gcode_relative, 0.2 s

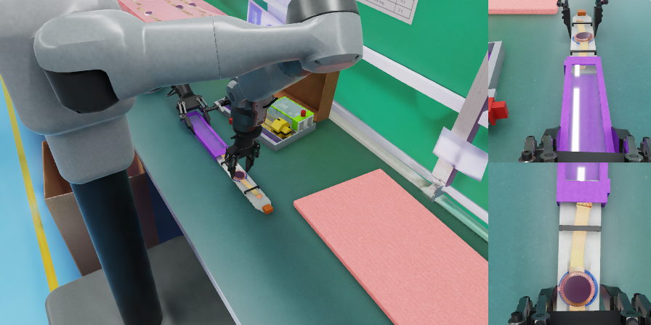R 350 -37 20, -2 16 -99, 100 6 -1, 50. L 349 211 15, 1 -84 -54, -100 0 0, 56. Camera -64 -776 793, 38 65 -66, 87 -50 0

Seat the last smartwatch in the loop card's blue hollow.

T1 G91 G1 X3.3 Y-1.4 Z-0.1 A-0.2 B-0.2 C0.1 S50.5
T2 G91 G1 X0.0 Y0.0 Z0.0 A0.0 B0.0 C0.0 S40.7
